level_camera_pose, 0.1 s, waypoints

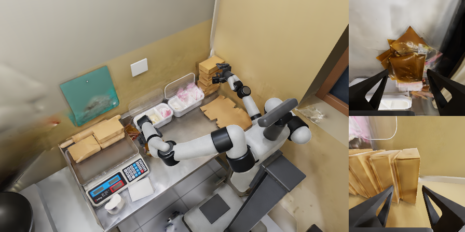R 284 1007 1199, -52 17 84, -8 -99 15, 66. L -139 1197 762, -8 99 11, -83 -1 -55, 89. Camera 1251, 0 78 63, 100 -1 0
R571752550448517584492401515066 L465799440492599511417499445089

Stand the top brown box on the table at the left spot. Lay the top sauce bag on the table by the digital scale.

R569752551447517583491401514060 L466801441493599512417500444089
